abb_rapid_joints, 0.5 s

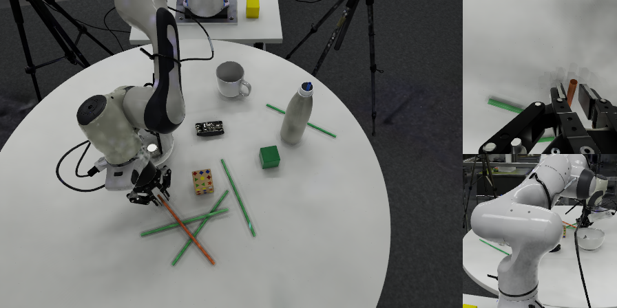R joints -15 66 7 -58 15 135 -64, 820 -103 28, 25 23 -94, -67 74 1, 23. Camera 1081 95 828, -45 0 -89, 1 100 -1
MoveAbsJ [-14.7,66.0,7.0,-58.3,15.4,134.5,-63.6], vmax, fine, tool0;
g_MoveTo 22.5;

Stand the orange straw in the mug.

MoveAbsJ [-14.5,65.7,6.8,-58.8,15.4,135.1,-62.8], vmax, fine, tool0;
g_MoveTo 7.2;
